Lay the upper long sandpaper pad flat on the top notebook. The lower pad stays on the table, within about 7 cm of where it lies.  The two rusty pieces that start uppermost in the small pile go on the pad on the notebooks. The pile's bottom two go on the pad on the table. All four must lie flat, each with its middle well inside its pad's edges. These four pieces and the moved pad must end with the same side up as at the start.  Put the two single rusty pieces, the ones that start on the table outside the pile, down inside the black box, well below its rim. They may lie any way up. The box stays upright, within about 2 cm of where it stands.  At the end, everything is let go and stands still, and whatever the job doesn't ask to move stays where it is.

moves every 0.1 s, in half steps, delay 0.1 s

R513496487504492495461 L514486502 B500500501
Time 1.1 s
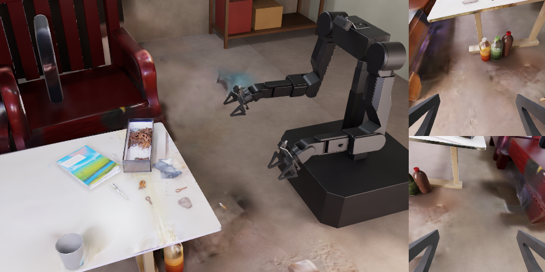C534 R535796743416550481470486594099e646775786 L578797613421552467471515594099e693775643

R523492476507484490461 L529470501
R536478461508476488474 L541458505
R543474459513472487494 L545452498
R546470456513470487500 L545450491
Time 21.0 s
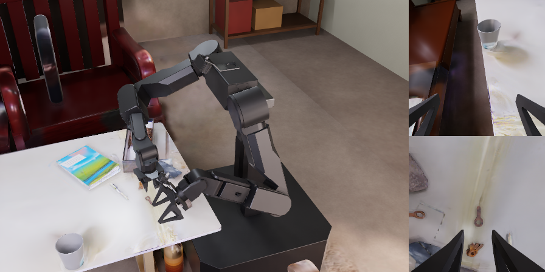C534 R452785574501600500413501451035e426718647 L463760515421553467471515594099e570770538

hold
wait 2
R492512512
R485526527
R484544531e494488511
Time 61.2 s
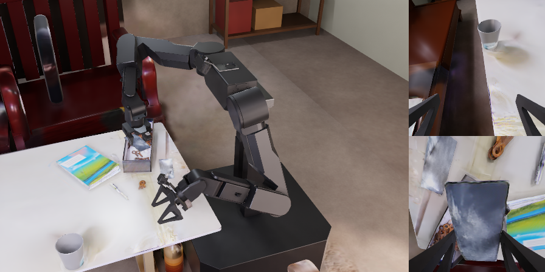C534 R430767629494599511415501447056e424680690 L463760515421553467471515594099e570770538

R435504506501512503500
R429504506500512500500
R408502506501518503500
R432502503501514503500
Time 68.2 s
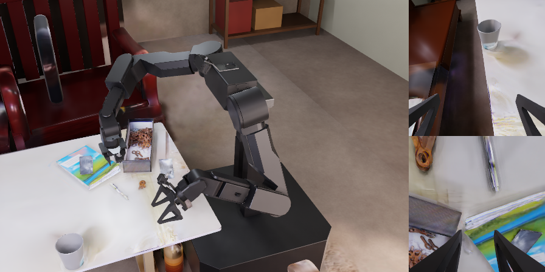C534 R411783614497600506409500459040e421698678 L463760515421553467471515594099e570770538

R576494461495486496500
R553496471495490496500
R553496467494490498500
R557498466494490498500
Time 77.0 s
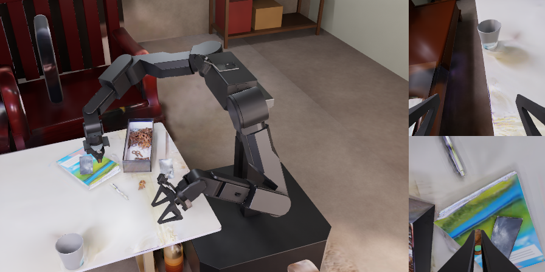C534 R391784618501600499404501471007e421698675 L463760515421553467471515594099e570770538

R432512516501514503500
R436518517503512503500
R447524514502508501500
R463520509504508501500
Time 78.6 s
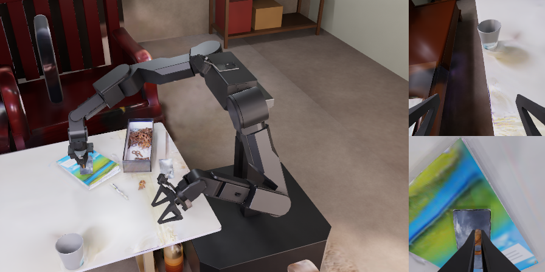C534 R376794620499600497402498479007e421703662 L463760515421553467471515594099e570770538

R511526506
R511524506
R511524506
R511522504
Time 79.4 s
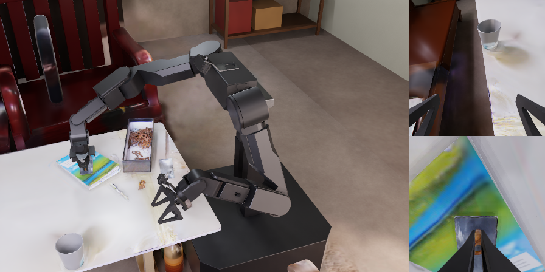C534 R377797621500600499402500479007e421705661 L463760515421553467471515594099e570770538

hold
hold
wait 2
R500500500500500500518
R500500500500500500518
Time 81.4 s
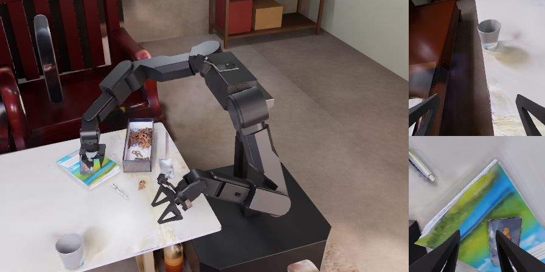C534 R392791616498600502400498493045e422705675 L463760515421553467471515594099e570770538

R563494480495500496500e509522530
R560490477494502498500e509522524
R561490480496510499500
R581490478497506497500
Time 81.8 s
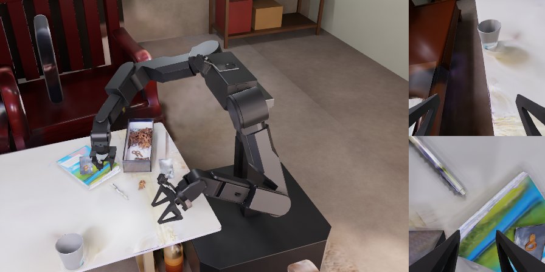C534 R404791613499600502400499499045e423708679 L463760515421553467471515594099e570770538

R559492479
R559492479494502498500
R561492482496510499500
R581494476497506497500
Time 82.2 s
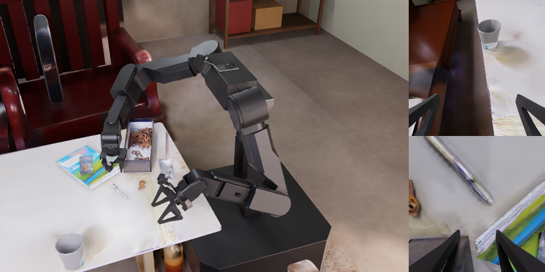C534 R415791609499600501400499505045e424711680 L463760515421553467471515594099e570770538

R561494482
R555496480496502499500e499500491
R556498476496510501500e497502482
R571500477499504497500
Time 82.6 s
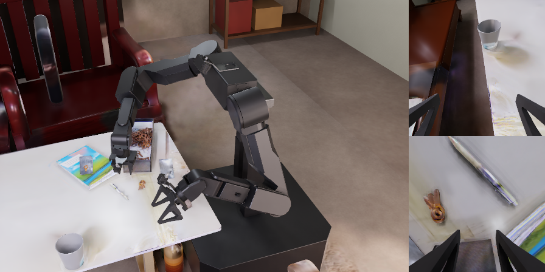C534 R425793607499600501401499513045e425715680 L463760515421553467471515594099e570770538

R556494476
R547506486497500491500
R539514491497502484500
R530514493497502482500e497498491
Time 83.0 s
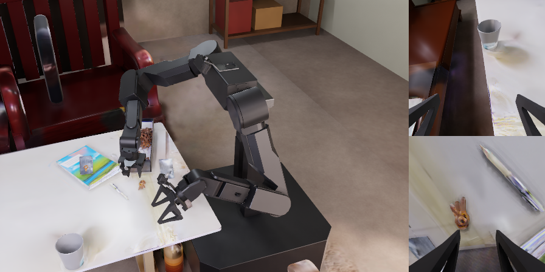C534 R434794604505600500401505514045e425717677 L463760515421553467471515594099e570770538

R518510489496502486500e495492488
R505506497500500494500
R493500496497502495500
R492504498499502491500
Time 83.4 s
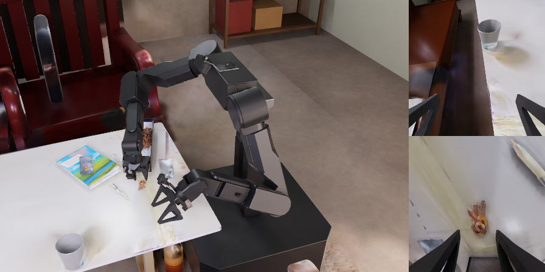C534 R439797603513599498402514514045e425718676 L463760515421553467471515594099e570770538

R492508498499502489500
R491510495497504491500
R493506496497504495500
R496502499e497492497
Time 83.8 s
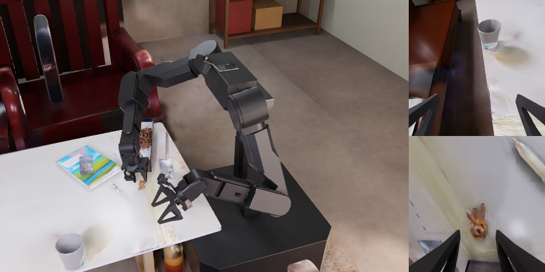C534 R438799603519598498403519514045e425718675 L463760515421553467471515594099e570770538

R497494495e495490496
R496494499
R489488494
R489488494
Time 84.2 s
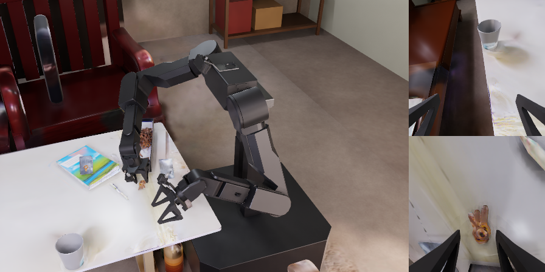C534 R439800603521598497403521515045e425718675 L463760515421553467471515594099e570770538

R491490495
R495492496
hold
hold
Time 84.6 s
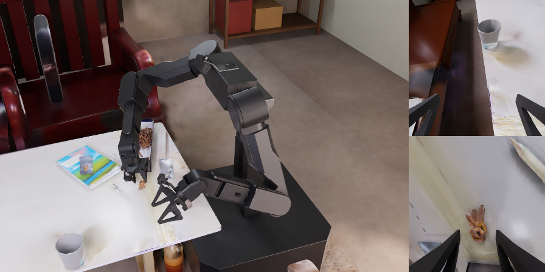C534 R438799602520598497403520515045e425718675 L463760515421553467471515594099e570770538

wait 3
R499508502500504500495
R499514502500506500495
R505516504501506498490
R504518506501504498493
R507524504
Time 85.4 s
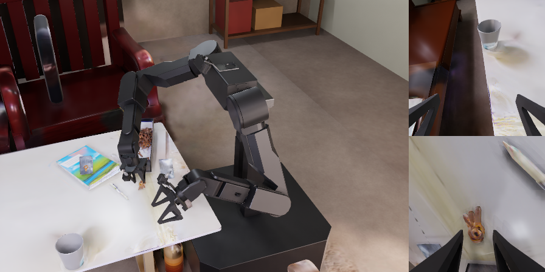C534 R437799602518598496403519518033e425718675 L463760515421553467471515594099e570770538

R508526507
R511526506
R511524504
R511520506
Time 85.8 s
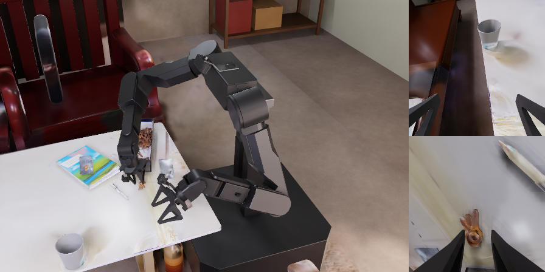C534 R436801602519598495404519519033e425718675 L463760515421553467471515594099e570770538

R511518506
R511514506
R510514508
R511514506
R511514506
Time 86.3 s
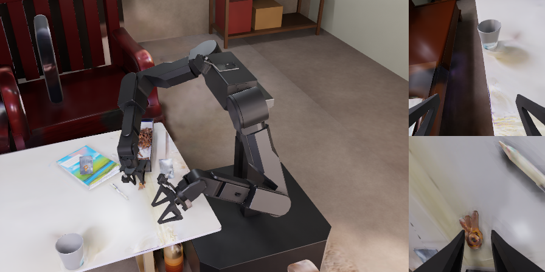C534 R437802602519598495404519519033e426719674 L463760515421553467471515594099e570770538

R509512505
R503506503
R501504503
R501504503
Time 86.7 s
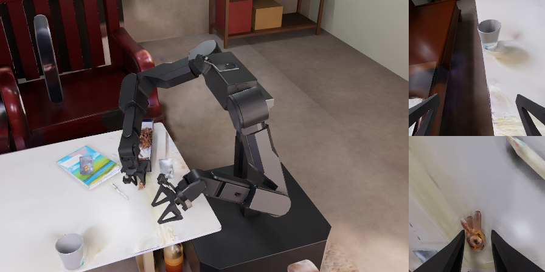C534 R438802602519598495404520518033e426720675 L463760515421553467471515594099e570770538

R501504503
R501504503
R501504503
R501504503
R501504503
R499504502
hold
R501504503
R499502502
R497498501
R497500503501500498495
R497500501501500498495
R499498502502500501490
R501498503500500500490
R504498499500500500490
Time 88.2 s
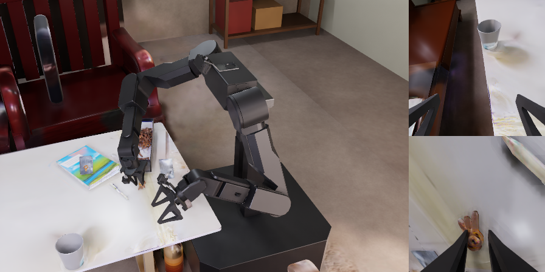C534 R437803602520598496404520518020e426720675 L463760515421553467471515594099e570770538

R502498501500500500490
R502498501500500500491
R500498500500500500495
R500498500500500500495
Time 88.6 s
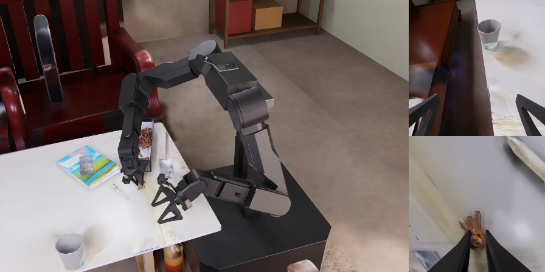C534 R437803602519598496404520519018e426720675 L463760515421553467471515594099e570770538

R500486500500500500495
R500474500500500500505
R499466497
R492466498
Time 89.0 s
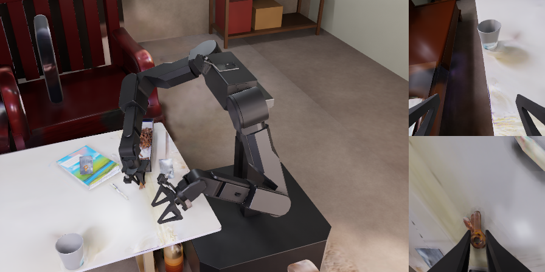C534 R440802603521598497404522518019e426720675 L463760515421553467471515594099e570770538

R482470496
R483478494
R485482493
R485482495
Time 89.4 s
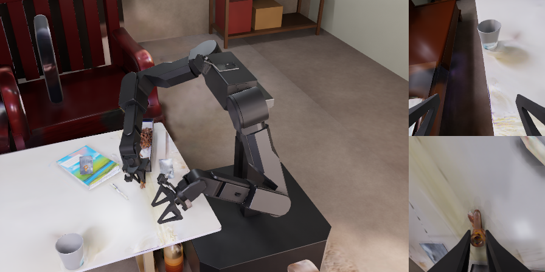C534 R439800603521598497404521518019e426719675 L463760515421553467471515594099e570770538

R487482494
R487486496
R493492496
R496496499
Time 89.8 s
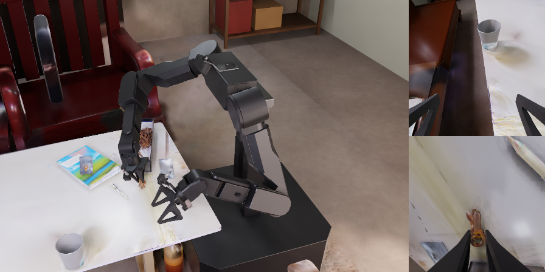C534 R438798603520598496404520518019e425718676 L463760515421553467471515594099e570770538

hold
hold
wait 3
R498470499501498509500
R497440501503498518500
